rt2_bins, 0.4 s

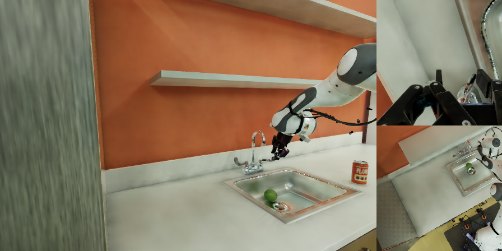R 752 -381 87, 46 -7 -89, -83 33 -45, 47. Camera -12 489 396, 91 -40 -12, -40 -92 -2

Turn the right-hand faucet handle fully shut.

0 139 127 128 125 128 135 110
